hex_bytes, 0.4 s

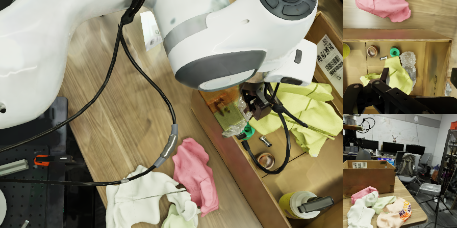R 125 695 227, 0 100 0, -50 0 86, 84. Camera 1089, 0 97 25, 100 0 0

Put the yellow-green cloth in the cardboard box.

7F6801808807800801000
